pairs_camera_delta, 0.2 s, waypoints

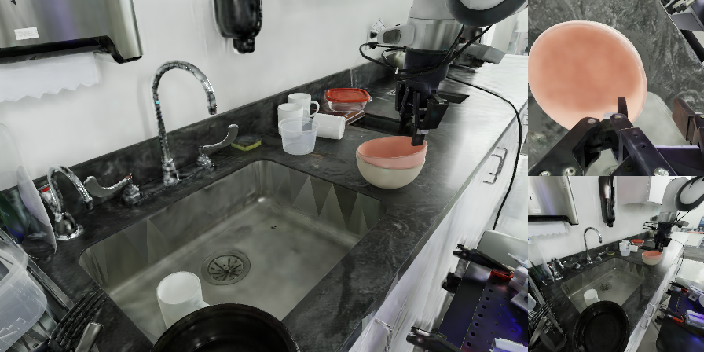R 293 -83 684, 2 86 51, 15 51 -85, 44. Camera 566, -3 -87 -49

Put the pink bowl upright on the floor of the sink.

position x=+3 y=+22 z=+10 rotation rx=+0.4 ry=+0.0 rz=-0.1 grip=+1
